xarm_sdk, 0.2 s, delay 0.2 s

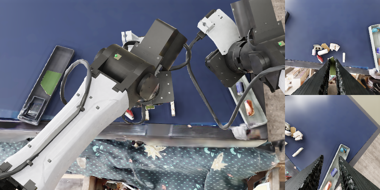R 496 -91 190, 50 34 -80, 68 -73 12, 38. L 429 50 185, 44 -4 -90, 7 -99 8, 15. Camera -15 21 940, 50 5 -87, 1 -100 -5
right.set_servo_cartesian([496.3, -90.6, 189.7, 171.6, -36.4, 48.0])
right.set_gripper_position(345)
left.set_servo_cartesian([428.6, 50.3, 184.7, 175.1, -25.7, 6.3])
left.set_gripper_position(134)

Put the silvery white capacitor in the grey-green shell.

right.set_servo_cartesian([485.2, -41.5, 195.4, 165.7, -37.2, 67.0])
right.set_gripper_position(431)
left.set_servo_cartesian([462.4, 113.2, 230.9, 174.6, -32.6, -0.5])
left.set_gripper_position(99)
